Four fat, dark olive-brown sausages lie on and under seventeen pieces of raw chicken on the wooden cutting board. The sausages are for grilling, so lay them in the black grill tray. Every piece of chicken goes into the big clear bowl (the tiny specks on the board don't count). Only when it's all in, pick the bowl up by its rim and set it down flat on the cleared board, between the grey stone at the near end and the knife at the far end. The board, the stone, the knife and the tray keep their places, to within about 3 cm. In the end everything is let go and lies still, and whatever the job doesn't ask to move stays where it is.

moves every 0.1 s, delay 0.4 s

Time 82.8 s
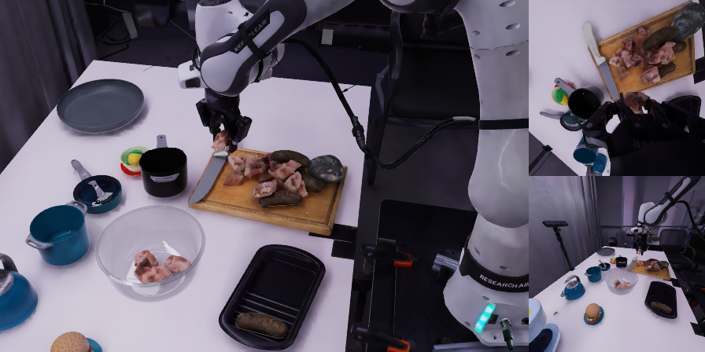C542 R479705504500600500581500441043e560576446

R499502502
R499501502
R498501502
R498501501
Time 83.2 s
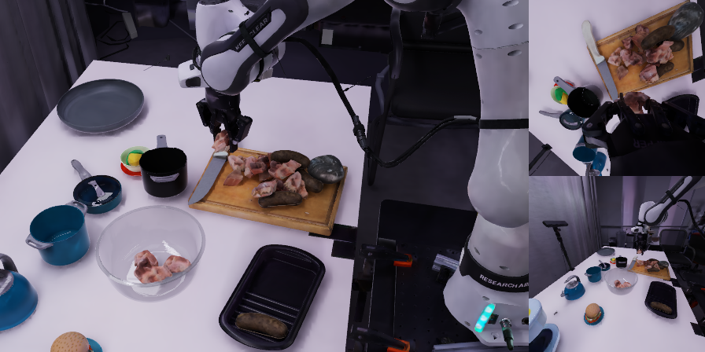C542 R479705504500600500581500441043e560575445

R498501501
R498501501
R498501501
R498501501
R498501501
R498501501
R498501501
R498501501
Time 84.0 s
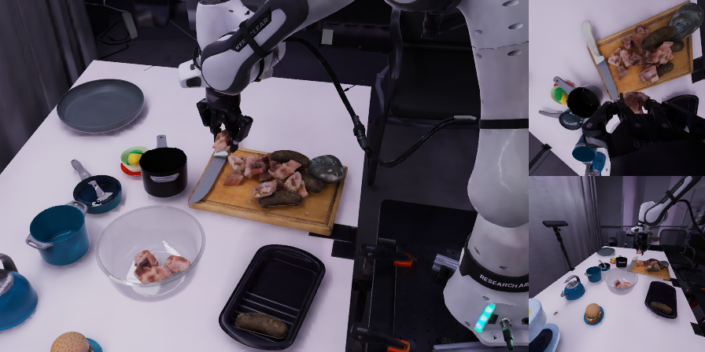C542 R479705504500600500581500441043e560575445

R491502488
R484503475
R483504472
R480505465
R480505462
R479505459501503500490
R486504469502503500490
R486504469502503499490
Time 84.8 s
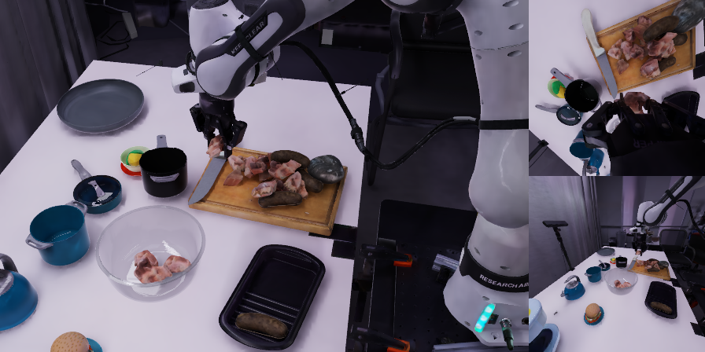C542 R474705497500600499582500443043e559575444

R485505468502503499490
R482505464502503499490
R486505471502502499490
R485505471503502500490
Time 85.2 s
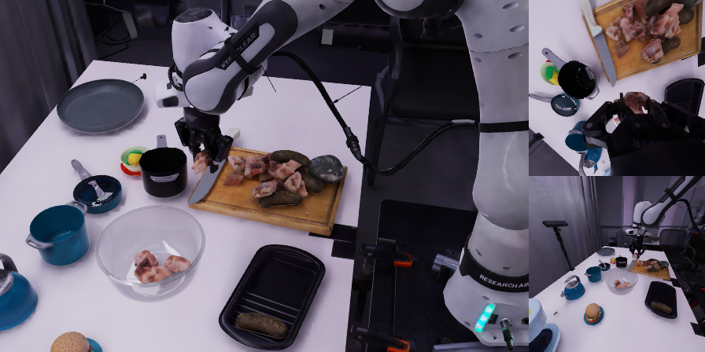C542 R468706485500600498582499443043e556576441

R484506471503502500490
R481507467503503500490
R485507474503502499490
R484513474503502499490
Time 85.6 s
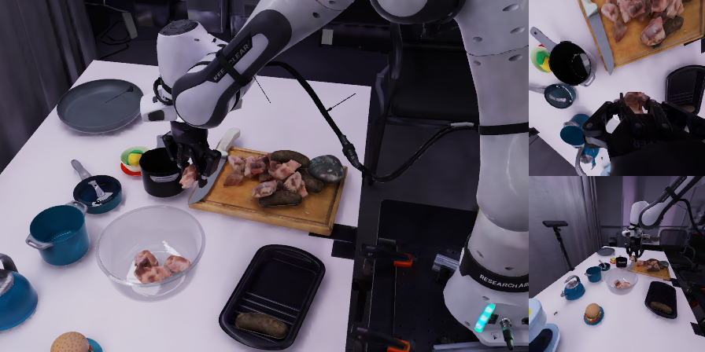C542 R463707475500600497582499443043e554576438

R483519475503502499490
R480525473503503500490
R483521480503502500490
R486528486503502500490
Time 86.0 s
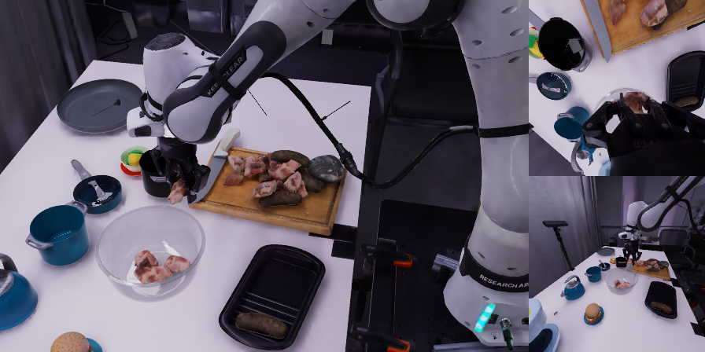C542 R458709464500600497582498443043e551577435

R488535491503502500490
R489543493503502500490
R492535497503502500490
R493539500504502500490
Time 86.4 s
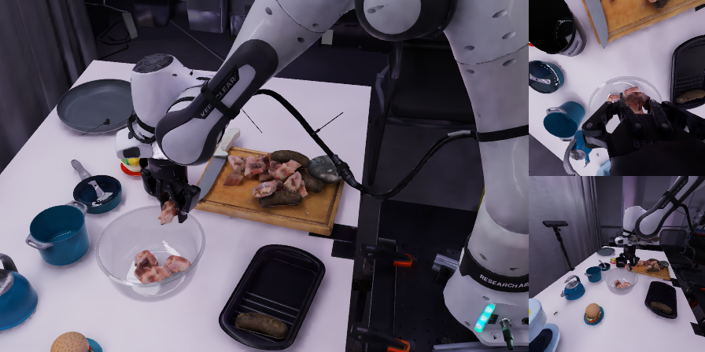C542 R454715456500600497582498443043e547581434

R494541504504502500490
R495531506504502500490
R496525506504502500490
R496519506504502500490
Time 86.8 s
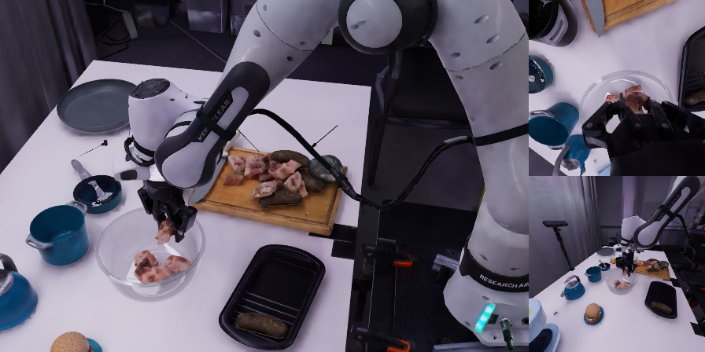C542 R452726453500600497582498443043e542586436

R496511506504502500490
R496506505504502500490
R497503505504501500515
R497501505504501500515
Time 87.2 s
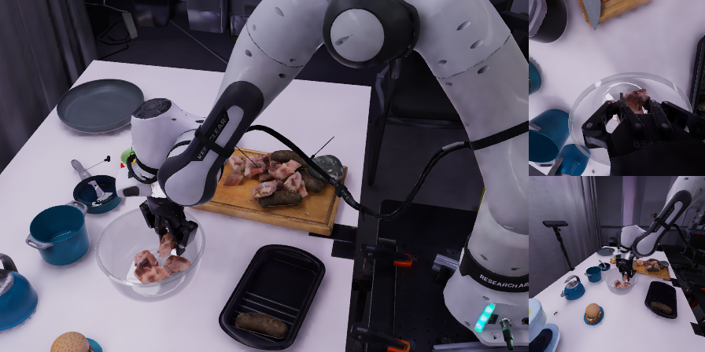C542 R452734453500600497582498442043e538591437

R498501505504501500515
R499502505504501500509
R499502503503501500500
R500502502
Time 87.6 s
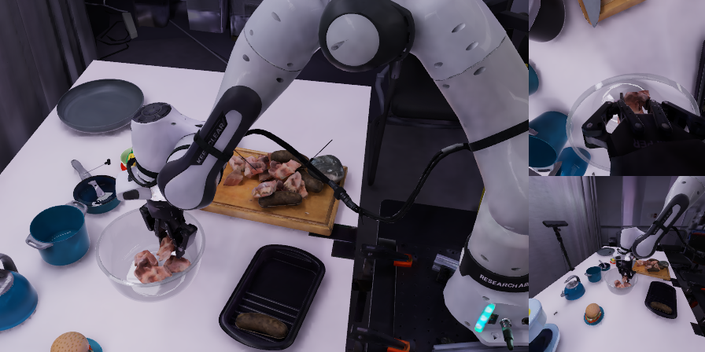C542 R452735453500600497582498442049e537592437

hold
hold
hold
hold
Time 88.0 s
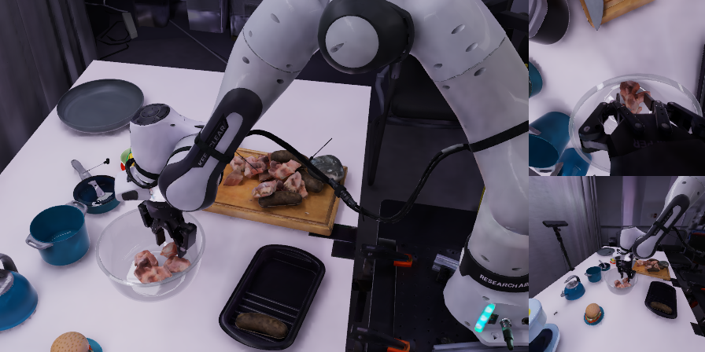C542 R451736454500600500581500442058e537593436

hold
R500485499
R500470499
R502450501
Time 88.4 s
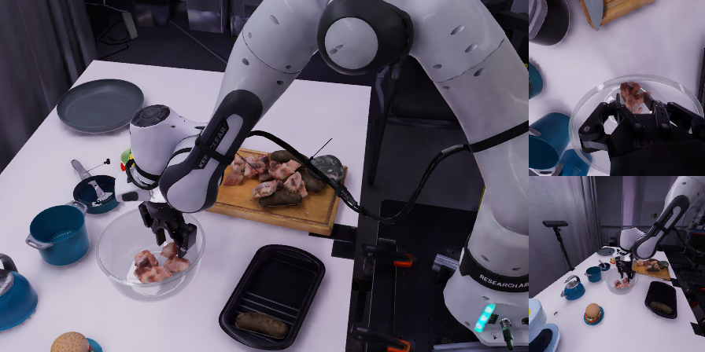C542 R451736454500600500581500441058e537592436

R508434502
R520428510499502498495
R532430517498504497495
R543446523497506497495
R548461525496505497500
R547474522496504498500
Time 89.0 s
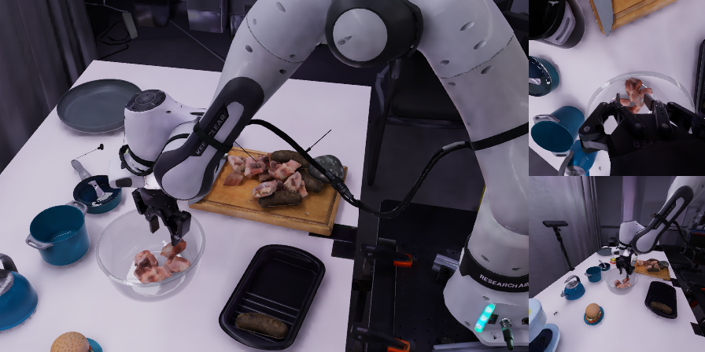C542 R448723457498600503581503441058e541587435

R546483521496503498500
R546487521496503498500
R543488521496503499500
R543488523497503499500
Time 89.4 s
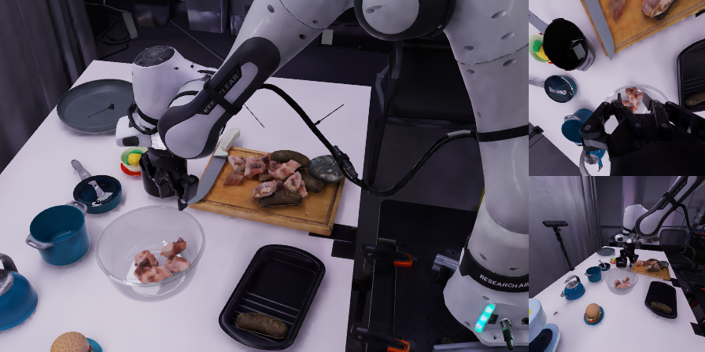C542 R456710468499600503576503435052e550578435

R542487524497503499500
R539488522497502500500
R531489513497501500500
R527490509497501500500
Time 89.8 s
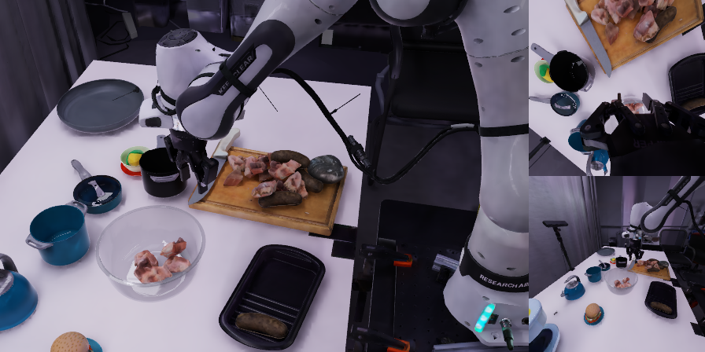C542 R466708478500600502572502431052e555575437

R524491506
R522491504497500500500
R521492504
R520492502497500500500
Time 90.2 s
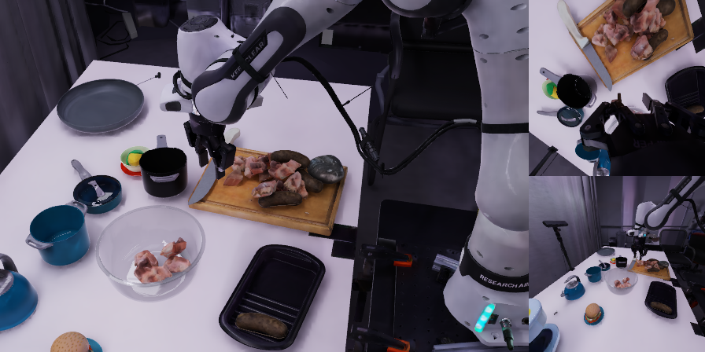C542 R474707486500600502569501428052e558573439

R518492501
R517492499
R517492499497499501500
R517492498497499501500
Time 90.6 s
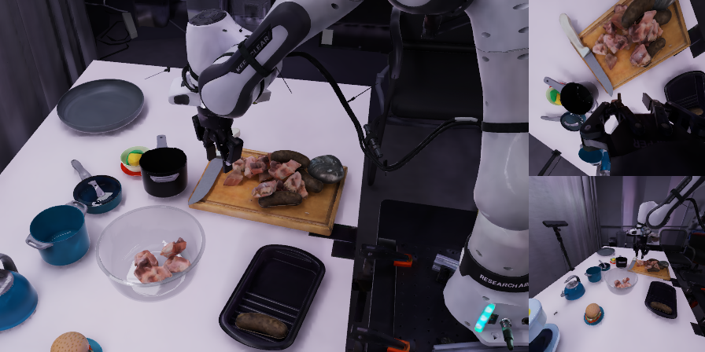C542 R477706490501600502568501426052e560573439

R516492498
R514493496
R511493494497498500500
R510494492497498500500
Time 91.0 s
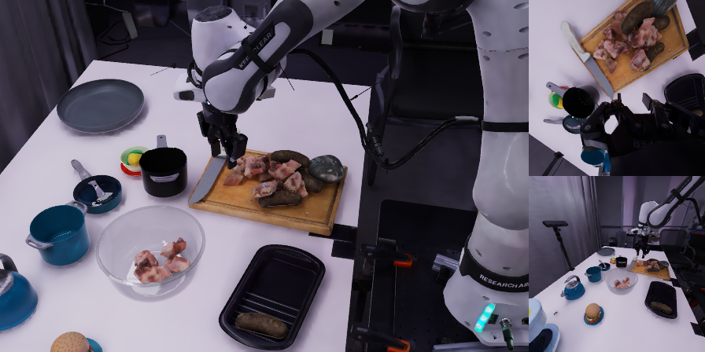C542 R479706492501600502566501425052e561572440

R509494491497498500500
R509494491497498500500
R509494491497498500500
R509494492
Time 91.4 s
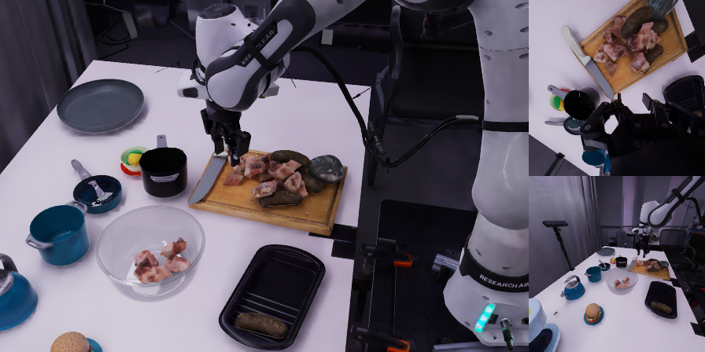C542 R480705494501600502566501425052e562572440

R508495494
R505497497
R502499498
hold
R498502499
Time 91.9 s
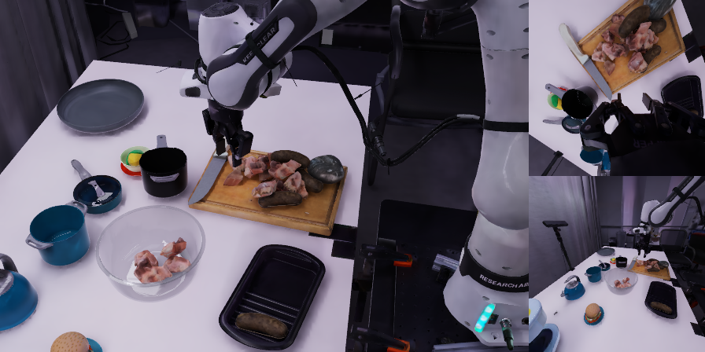C542 R482704492500600500567500426052e563571439

R498502500
R498501501
R498501501
R498501501
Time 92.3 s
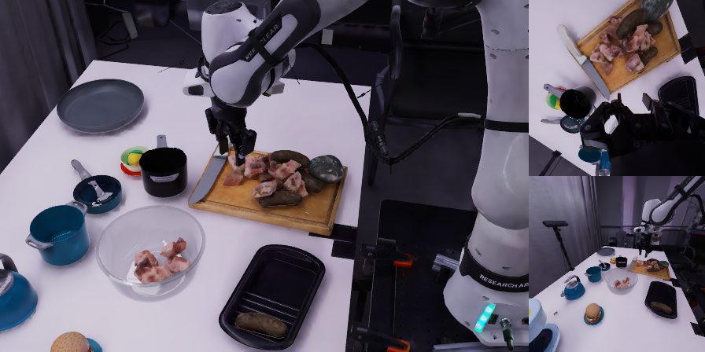C542 R483703491501600500568499426052e564570438

R498502501
R498502501
R498502501
R498501501
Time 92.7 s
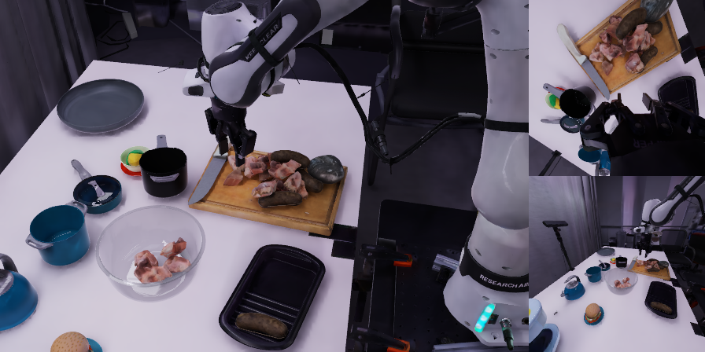C542 R483704491501600500568499426052e564570438

R498502501
R498501501
R498501501
R498501501
R498500501
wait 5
R501507513500496500505
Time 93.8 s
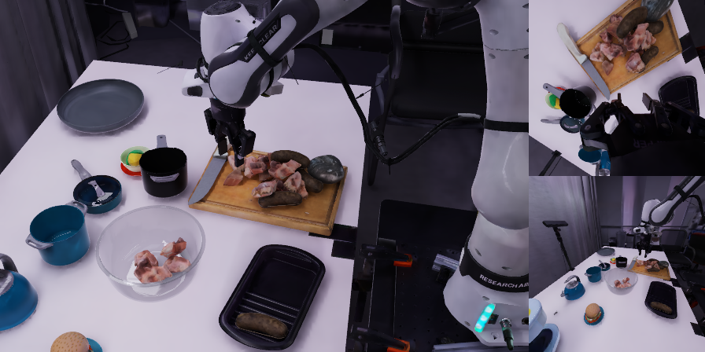C542 R482704491500600500568499426052e563570439

R501513527500492500505
R501513526500492500500
R501517534501490500500
R500520538501488500500
R499517534501489500500
R499523537502488500500
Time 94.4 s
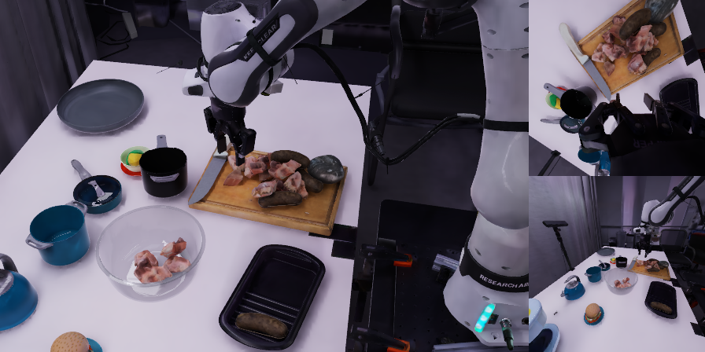C542 R483705495500600499570499429058e562572441

R499528537502487500500
R498526531502488500500
R497534525502488501500
R496540519502487501500
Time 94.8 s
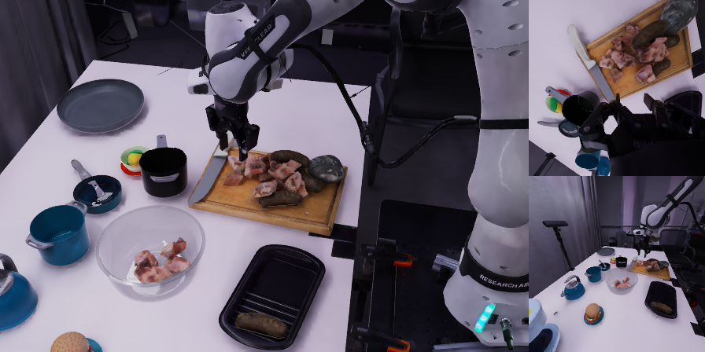C542 R483710504500600499576499435058e560576447

R496536514503488501500
R495540510503490501500
R495543508503492502500
R495534507502494502500
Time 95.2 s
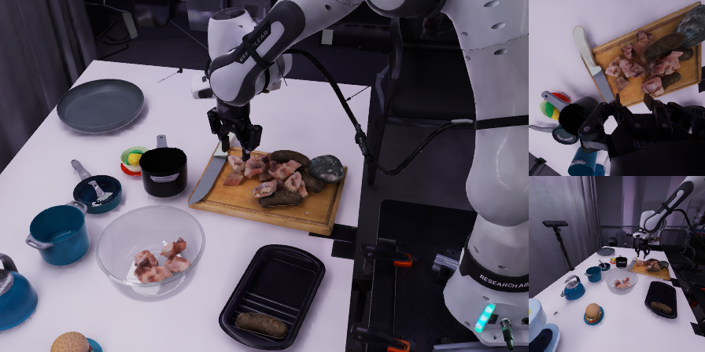C542 R484719511501600498582498443058e557583452

R496530507502495502500
R496526508503496501500
R496519508503497501500
R497515508503497501500
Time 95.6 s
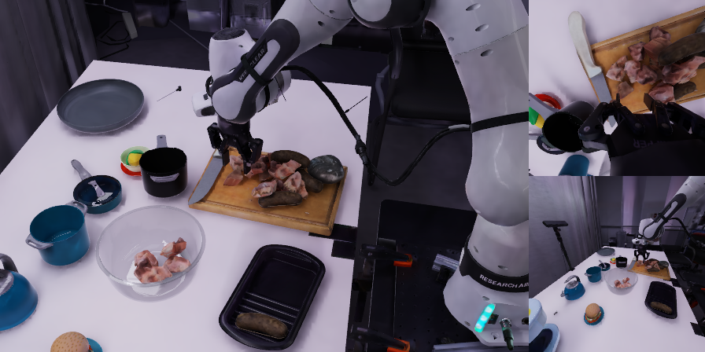C542 R484731511501600498585498448058e554589457

R497509507503497501500
R498505507503497502500
R498502507503497502500
R499501507503497501500
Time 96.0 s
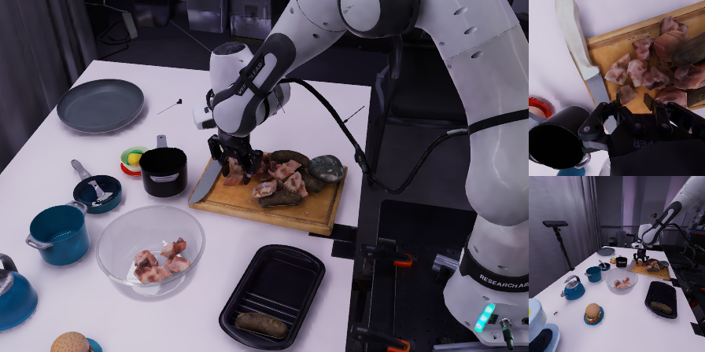C542 R484737511501600497586498448058e552593459

R499500506503497501460
R499501506503497501460
R499501505503498501460
R501501503502498501460
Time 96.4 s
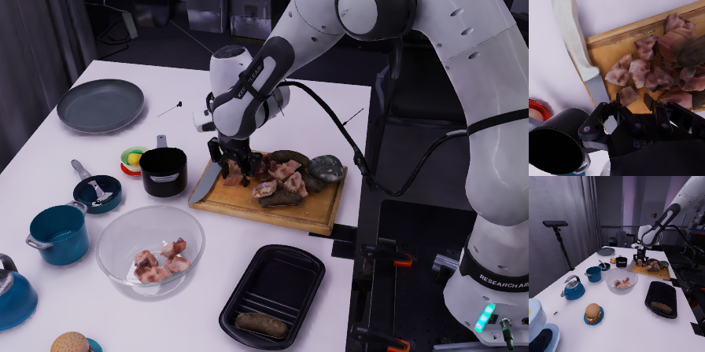C542 R483738512501600497586498448058e551595460

R502502502501499500462
R502502502501499500464
R502502502501500500465
R502502502501500500465
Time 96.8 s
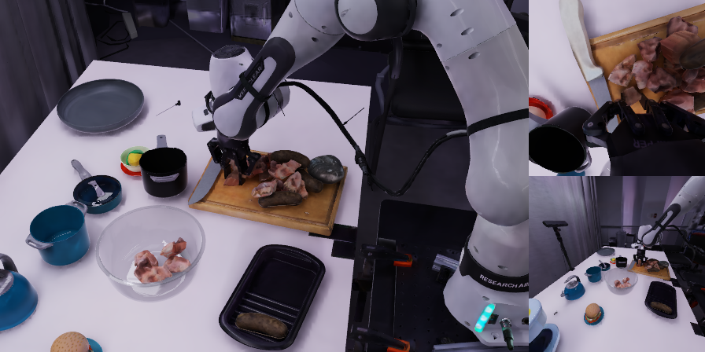C542 R482738513500600499587500450036e551595460

R502502501
R502502501
R502502501
R502502501
R502495501
R502487501
R503472501
R503456501
R502438496
R503426488
R498426471
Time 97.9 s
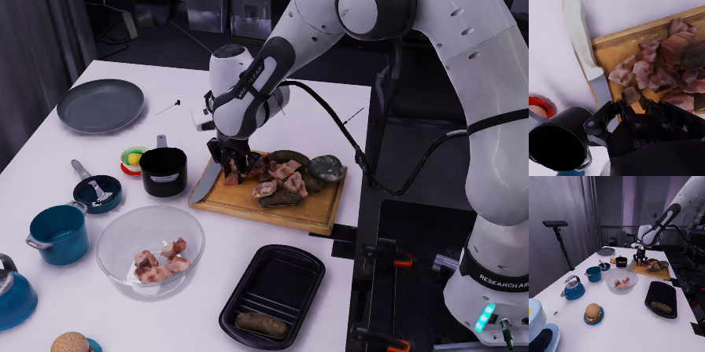C542 R482737513499600500587500450034e552593459

R494431455
R493449451
R496467454498502498490
R500480461498503498490
